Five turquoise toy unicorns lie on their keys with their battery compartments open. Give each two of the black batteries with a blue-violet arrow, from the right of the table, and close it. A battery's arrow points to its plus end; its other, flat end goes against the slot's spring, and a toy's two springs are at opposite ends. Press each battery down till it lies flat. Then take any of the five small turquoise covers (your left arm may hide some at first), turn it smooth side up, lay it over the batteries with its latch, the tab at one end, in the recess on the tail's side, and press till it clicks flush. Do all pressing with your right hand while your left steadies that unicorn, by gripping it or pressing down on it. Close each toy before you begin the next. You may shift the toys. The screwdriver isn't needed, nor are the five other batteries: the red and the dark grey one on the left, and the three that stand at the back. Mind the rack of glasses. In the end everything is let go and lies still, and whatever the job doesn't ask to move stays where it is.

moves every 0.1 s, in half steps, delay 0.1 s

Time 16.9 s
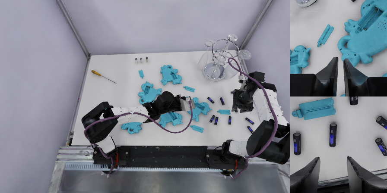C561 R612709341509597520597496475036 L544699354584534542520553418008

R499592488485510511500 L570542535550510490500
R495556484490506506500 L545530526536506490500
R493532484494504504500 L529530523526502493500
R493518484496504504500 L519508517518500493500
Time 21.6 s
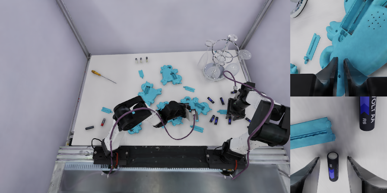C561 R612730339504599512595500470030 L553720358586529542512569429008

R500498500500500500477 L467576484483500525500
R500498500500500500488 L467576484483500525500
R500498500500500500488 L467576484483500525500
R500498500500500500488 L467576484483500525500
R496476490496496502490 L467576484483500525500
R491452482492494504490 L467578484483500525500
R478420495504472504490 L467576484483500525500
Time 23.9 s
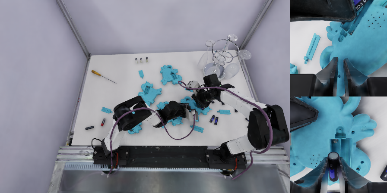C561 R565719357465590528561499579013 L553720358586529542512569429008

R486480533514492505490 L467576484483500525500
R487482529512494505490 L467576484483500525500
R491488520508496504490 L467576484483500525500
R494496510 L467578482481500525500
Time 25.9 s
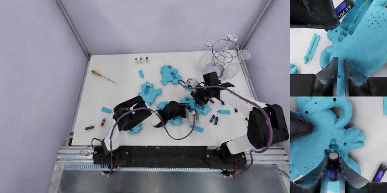C561 R563716361462587532558495581013 L553720358586529542512569429008

R502508492 L467576484483500525500
R504506492 L467576484483500525500
R502504494 L467576484483500525500
L467576484483500525500
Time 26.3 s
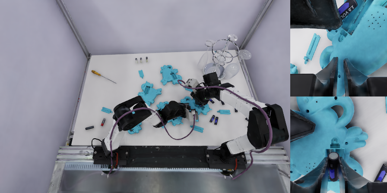C561 R563717360462587532559496581013 L553720358586529542512569429008

L467576484483500525500
L467576484483500525500
R502508496496500498490 L467576484483500525500
R502514494494502498490 L467578484483500525500
R502522492492502496490 L467578484481500525500
R504526492490502496490 L467578482481500525500
R504524494492500496490 L467578482481500525500
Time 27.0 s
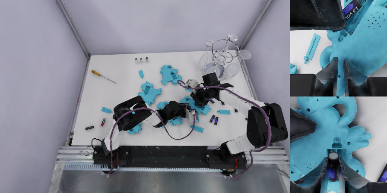C561 R563719360462588529559498581013 L553720358586529542512569429008

R504520496492500496490 L467576484483500525500
R504512498 L467576484483500525500
R504506500 L467576484483500525500
R504504498 L467578482481500525500
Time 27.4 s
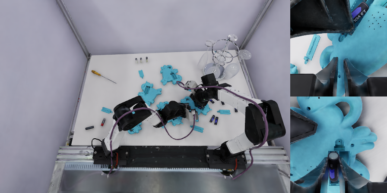C561 R563722359463589527559500581013 L553720358586529542512569429008

R504502498 L467578484481500525500
R504502498 L467578484481500525500
R504502498 L467576484483500525500
L467576484483500525500
L467576484483500525500
L467576482483500525500
L467576484483500525500
L467576484483500525500
L467578484481500525500
R512502491496502494490 L467576484483500525500
R519508485494504490490 L467576482483500525500
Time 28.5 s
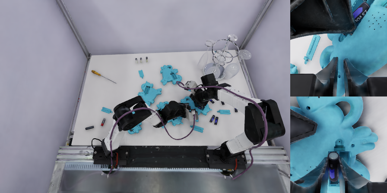C561 R563722359464589526559501581013 L553720358586529542512569429008

R523508479489504489490 L467576484483500525500
R523508477489504487490 L467578484481500525500
R519506481492502490490 L467578484481500525500
R515504485494502492490 L465576484483500525500
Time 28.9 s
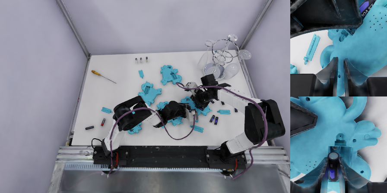C561 R565723357467591523560501580013 L553720358586529542512569429008

R508502494498502496514 L465576486483500525500
R502500502500500498508 L465576486483498525500
R498488510508500502507 L465574486483498525500
R493474522516500505500 L465574486483498525500
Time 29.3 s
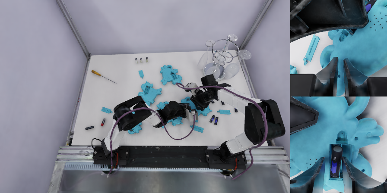C561 R565723356468592522560502580022 L553720358586529542511569428008

R489468529518500507500 L465574486483498525500
R488462533522500509500 L465574486483498525500
R490464533520500509500 L465574486483498525500
R489470531520500507500 L465574486483498525500
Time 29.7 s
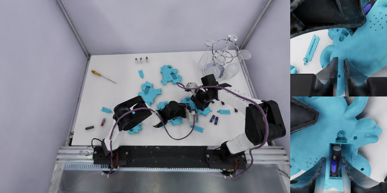C561 R565722356468592523560501580021 L553720358586529542511569428008

R489474527516500507500 L465574486483498525500
R489476525516500507500 L465574486483498525500
R491476524514500505500 L465574486483498525500
R491478524514500505486 L465574486483498525500
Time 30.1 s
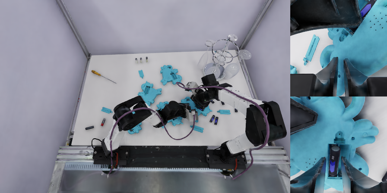C561 R565721357467591525560500580021 L553720358586529542511569428008

R491484520512500505486 L465574486483498525500
R495496514506500504490 L465574486483498525500
R496508506500500502500 L465574486483498525500
R498520498494500500500 L465574486483498525500
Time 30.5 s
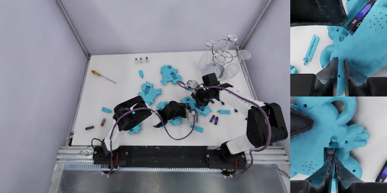C561 R564719359466589530560497580004 L553720358586529542511569428008

R500526494490500498500 L465574486483498525500
R505538484484500495500 L465574486483498525500
R509546478480500493500 L465574486483498525500
R518554459473500489500 L465574486483498525500
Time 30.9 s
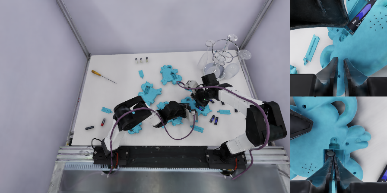C561 R564721359466590528560498580003 L553720358586529542511569428008

R525558445467502488500 L465574486483498525500
R532568424461502484500 L465574486483498525500
R539578406453502478500 L465574486483498525500
R536568412457502480500 L465574486483498525500
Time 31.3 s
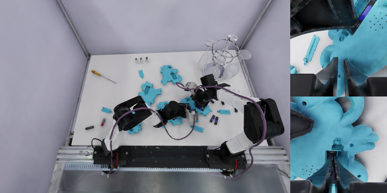C561 R565724358467591524560501580003 L553720358586529542511569428008

R536564414459502482500 L465574486483498525500
R534564416459502482500 L465574486483498525500
R534564416459502482500 L465574486483498525500
R534564414459500482500 L465574486483498525500
R534564416459502482500 L465574486483498525500
R534564416459502482500 L465574486483498525500
R534564416459502482500 L465574486483498525500
R525536439471500487500 L465574486483498525500
R514510463484500493500 L465574486483498525500
R503484486494500498500 L465574486483498525500
R494458508504500504500 L465574486483498525500
R506440500502506502500 L465574486483498525500
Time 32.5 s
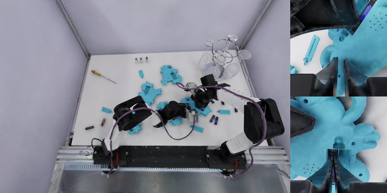C561 R565724357467592523560501580003 L553720358586529542511569428008

R514422495500512500500 L465574486483498525500
R551430472496532500500 L465574486483498525500
R586446452490548498500 L465574486483498525500
R633474437490568498533 L465574486483498525500
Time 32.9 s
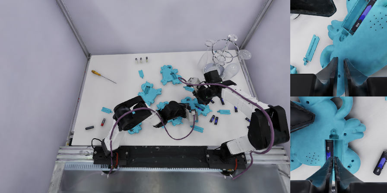C561 R567712358467589530565498576003 L553720358586529542511569428008

R657498426488576497533 L465574486483498525500
R673520430484582497524 L465574486483498525500
R676522445484584499500 L465574486483498525500
R679522479488584499500 L465574486483498525500
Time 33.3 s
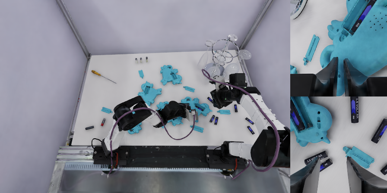C561 R591707352480588543589498545036 L553720358586529542511569428008

R678524501490586500500 L465574486483498525500
R651546517492576500500 L465574486483498525500
R630554534498568498500 L465574486483498525500
R579562524500546498500 L465574486483498525500
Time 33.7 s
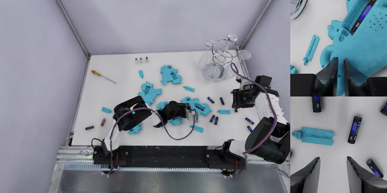C561 R617712350498590543600501503036 L553720358586529542511569428008

R541568510496530498500 L465574486483498525500
R518552499496516498500 L465574486483498525500
R508542490492510500500 L465574486483498525500
R508526492494508498500 L465574486483498525500
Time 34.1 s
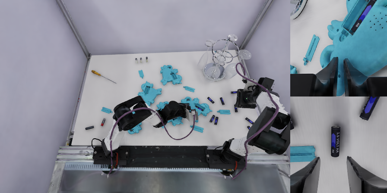C561 R624718353503590544599501490036 L553720358586529542511569428008

R506522494494506498500 L465574486483498525500
R504522490492506498500 L465574486483498525500
R503524488492506500500 L465574486483498525500
R503522486492504500500 L465574486483498525500
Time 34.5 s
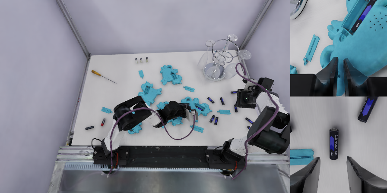C561 R624719354505589545599501489036 L553720358586529542511569428008

R502516490494502500500 L465574486483498525500
R500506496 L465574486483498525500
L465574486483498525500
L465574486483498525500
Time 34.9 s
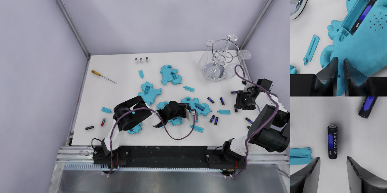C561 R624721352505591542599500487036 L553720358586529542511569428008

L465574486483498525500
L465574486483498525500
R498512500 L465574486483498525500
R496524500 L465574486483498525500
R496532498 L465574486483498525500
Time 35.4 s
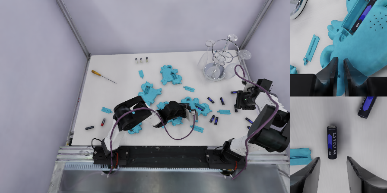C561 R625722352505591542599500487036 L553720358586529542511569428008

R498532500 L465574486483498525500
R502524506 L465574486483498525500
R504518508 L465574486483498525500
R502514508 L465574486483498525500
